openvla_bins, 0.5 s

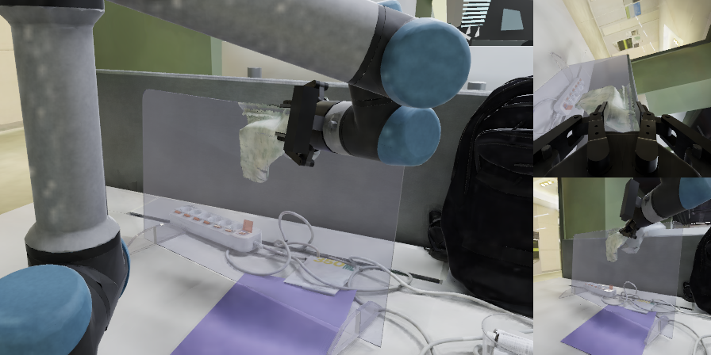R 35 -96 811, -48 -16 86, 17 -98 -9, 40. Camera 555, 0 -95 -31

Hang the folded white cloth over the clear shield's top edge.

131 130 111 128 128 127 178
